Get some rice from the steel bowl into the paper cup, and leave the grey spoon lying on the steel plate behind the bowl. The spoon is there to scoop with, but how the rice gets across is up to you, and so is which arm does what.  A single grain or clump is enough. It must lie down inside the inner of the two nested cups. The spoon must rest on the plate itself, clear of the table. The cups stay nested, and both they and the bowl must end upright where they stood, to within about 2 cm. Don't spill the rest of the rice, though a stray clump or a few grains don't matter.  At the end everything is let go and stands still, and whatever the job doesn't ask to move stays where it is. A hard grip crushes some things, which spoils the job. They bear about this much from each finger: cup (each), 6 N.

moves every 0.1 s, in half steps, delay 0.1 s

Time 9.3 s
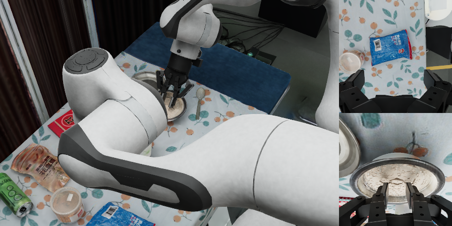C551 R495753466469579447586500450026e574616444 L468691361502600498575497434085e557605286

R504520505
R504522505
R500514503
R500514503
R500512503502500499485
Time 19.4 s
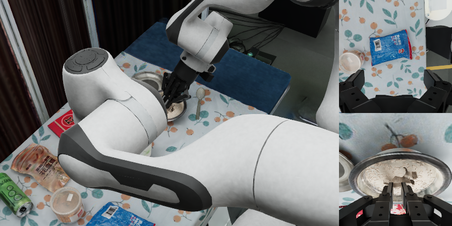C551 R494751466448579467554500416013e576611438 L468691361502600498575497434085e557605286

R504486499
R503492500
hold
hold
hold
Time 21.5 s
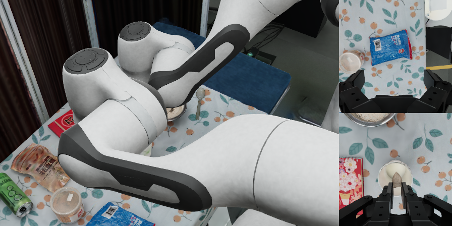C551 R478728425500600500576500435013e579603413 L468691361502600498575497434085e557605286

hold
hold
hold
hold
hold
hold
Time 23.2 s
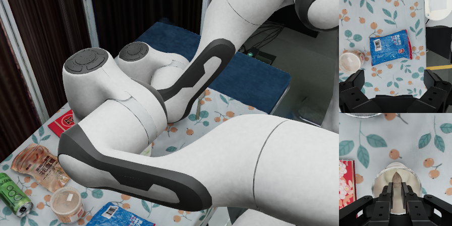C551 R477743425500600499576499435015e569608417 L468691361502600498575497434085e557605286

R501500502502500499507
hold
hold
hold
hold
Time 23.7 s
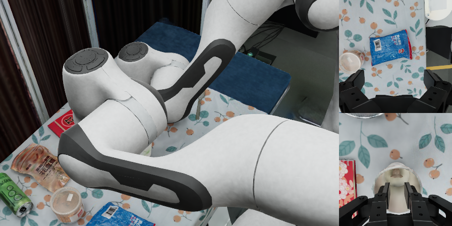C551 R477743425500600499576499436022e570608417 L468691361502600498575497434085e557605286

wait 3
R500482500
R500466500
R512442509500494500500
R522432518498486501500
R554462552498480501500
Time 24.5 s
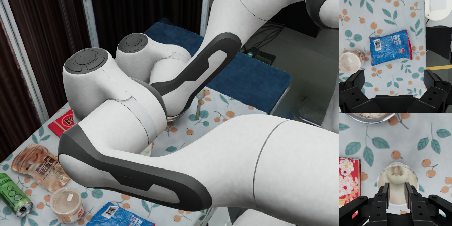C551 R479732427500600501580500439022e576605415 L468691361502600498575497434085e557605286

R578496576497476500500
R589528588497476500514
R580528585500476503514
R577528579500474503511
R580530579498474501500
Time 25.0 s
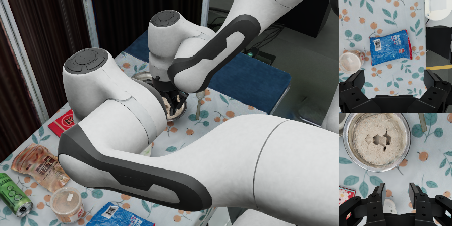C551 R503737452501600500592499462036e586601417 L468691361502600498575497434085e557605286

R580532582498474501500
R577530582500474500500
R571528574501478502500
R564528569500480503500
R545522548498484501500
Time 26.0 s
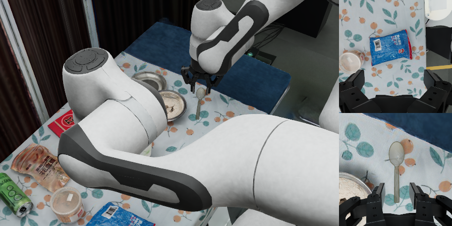C551 R524745474500600500599500485036e588602424 L468691361502600498575497434085e557605286

R500522500
R500542503
R498562504
R498566507
R498546504
R500530503
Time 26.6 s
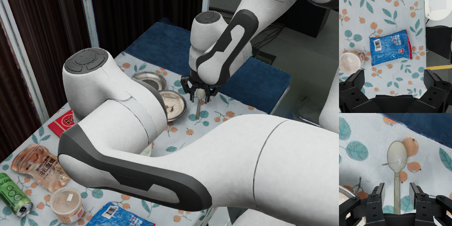C551 R524759475500600499599500485036e581606431 L468691361502600498575497434085e557605286

R498508501502500499464
R500502503502500499464
R500500503500500500467
R500500503500500500477
R500500503500500500487
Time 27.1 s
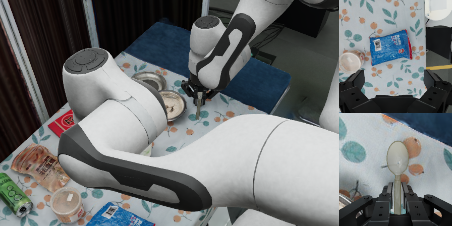C551 R524760475500600500599500485008e580607432 L468691361502600498575497434085e557605286

R500500500500500500492
R500500500500500500492
R500500500500500500492
R500484500
R500468500
R494434502
R491416502
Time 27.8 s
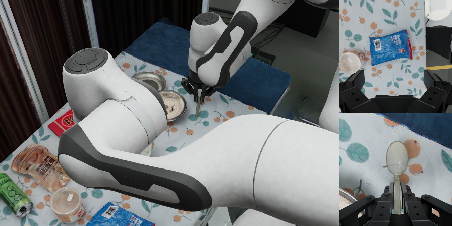C551 R523751476500600500599500486008e582605430 L468691361502600498575497434085e557605286

R463422514
R439442525
R405482541
R393506546
R387518551
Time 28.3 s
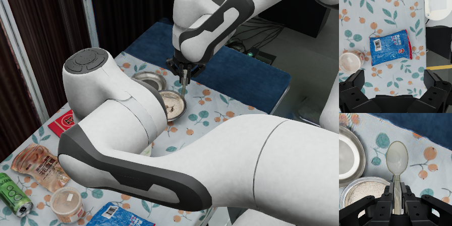C551 R505741483499600500599501486008e581606429 L468691361502600498575497434085e557605286

R390516551
R399510546
R407510543
R434508532
R456504522
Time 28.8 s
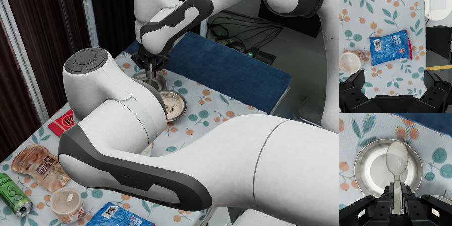C551 R479745495500600499599500486008e566619439 L468691361502600498575497434085e557605286

R486500508
R497498502
hold
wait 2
R503514498494500499492
R505532493488502501492
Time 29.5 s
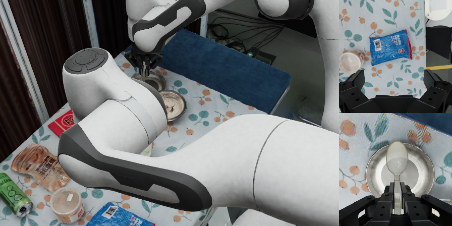C551 R478746495501600499599499485008e563622442 L468691361502600498575497434085e557605286

R503548495482500504492
R502552496481500505492
R499538496488500504492
R496524498
R495508497501500502524
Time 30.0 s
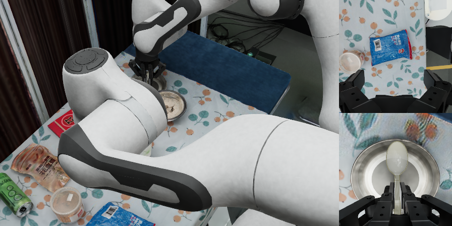C551 R480757494498599487599500485008e562627447 L468691361502600498575497434085e557605286

R498504497500500500524
R498502501500500500523
R500500503500500500513
hold
hold
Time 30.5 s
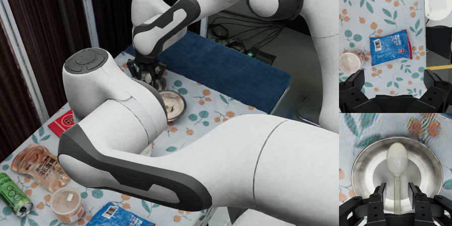C551 R479757494498599488599500485032e562627447 L468691361502600498575497434085e557605286

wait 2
R500486500503500500500
R500472500
R508440494509500498540
R517420489510500497540
R524412481513500497540
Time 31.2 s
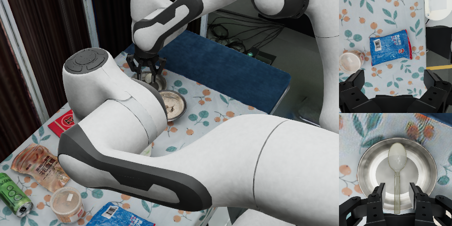C551 R481744493499600494599500485049e566621442 L468691361502600498575497434085e557605286

R528418481512500499540
R524446489509502498531
R517464492506502498522
R506488498503500498513
R503498498
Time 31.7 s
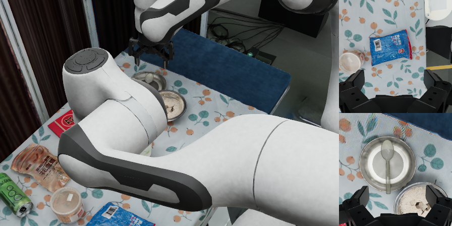C551 R484733491501600500599499485085e572612435 L468691361502600498575497434085e557605286

hold
hold
hold
hold
hold
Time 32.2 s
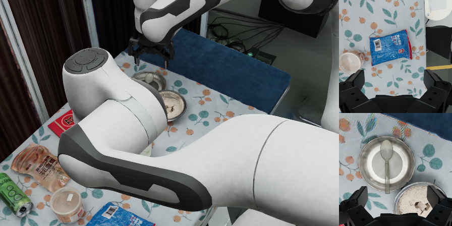C551 R485733491501600500599499485085e572612435 L468691361502600498575497434085e557605286

hold
hold
hold
hold
hold
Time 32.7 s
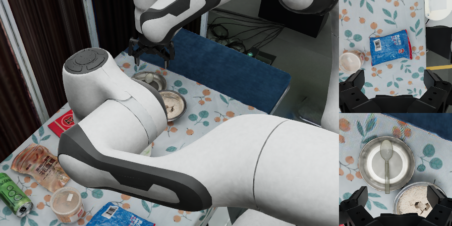C551 R485733490501600500599499485085e572612435 L468691361502600498575497434085e557605286

hold
hold
hold
hold
hold
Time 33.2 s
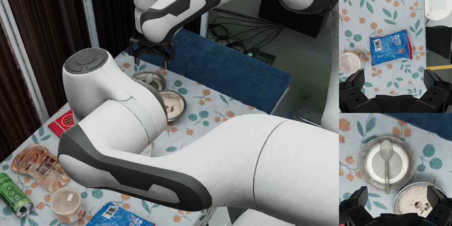C551 R485733490501600500599499485085e572612434 L468691361502600498575497434085e557605286

done
